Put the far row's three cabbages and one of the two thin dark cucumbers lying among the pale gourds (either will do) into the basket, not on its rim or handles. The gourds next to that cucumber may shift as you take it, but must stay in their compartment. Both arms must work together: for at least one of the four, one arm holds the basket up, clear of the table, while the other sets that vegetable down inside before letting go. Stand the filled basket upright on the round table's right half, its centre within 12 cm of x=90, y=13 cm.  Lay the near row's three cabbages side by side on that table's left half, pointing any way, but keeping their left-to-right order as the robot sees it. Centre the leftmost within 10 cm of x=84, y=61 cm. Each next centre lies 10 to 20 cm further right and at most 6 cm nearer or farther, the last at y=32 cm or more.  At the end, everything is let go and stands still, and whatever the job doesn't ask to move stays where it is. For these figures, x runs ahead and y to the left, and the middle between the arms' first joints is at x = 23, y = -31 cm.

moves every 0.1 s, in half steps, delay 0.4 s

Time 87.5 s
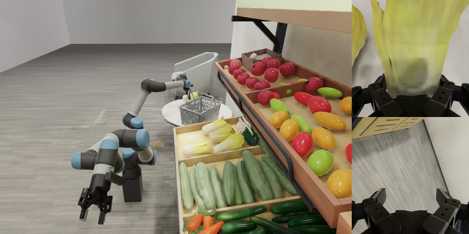C526 R429673387494555417460422452085 L539758885527595483512479403076

L501508497
L502516499
L500522500
L500522500
L499522498
L500522500
L500522500
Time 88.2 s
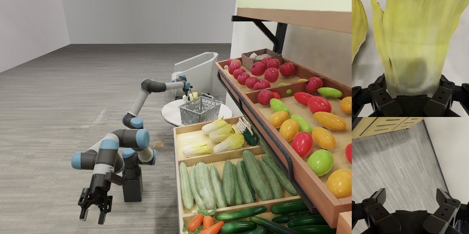C526 R429673387494555417460422452085 L538761886526595483512479403076

L502520499
L499514498
L500514500
L500514500
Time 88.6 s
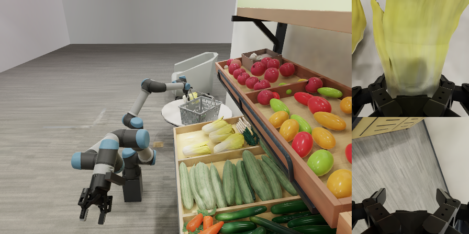C526 R429673387494555417460422452085 L538765886526595483512479403076

L502512499
L499510498
L499512498
L500512500
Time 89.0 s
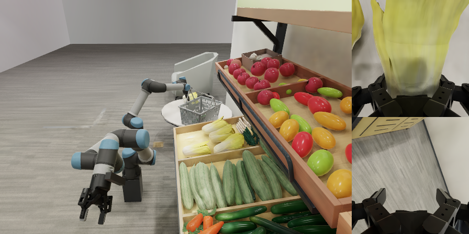C526 R429673387494555417460422452085 L538767885526595483512479403076

L502508499
L500508500
L500508500
L500510500
